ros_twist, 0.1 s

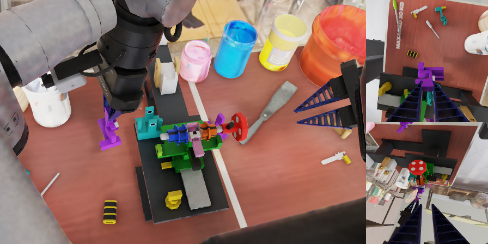R 297 -164 363, 25 63 -74, -96 8 -26, 19. L 412 153 292, -5 26 -96, 99 17 -1, 20. Camera 38 198 856, 49 -26 -83, -28 -95 14

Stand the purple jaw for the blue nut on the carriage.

right_twist: {linear: {x: 0.000, y: 0.000, z: 0.000}, angular: {x: 0.00, y: 0.00, z: 0.00}}
right_gripper: {position: 0.020}
left_twist: {linear: {x: 0.009, y: -0.273, z: 0.026}, angular: {x: 0.00, y: 0.02, z: -0.35}}
left_gripper: {position: 0.000}
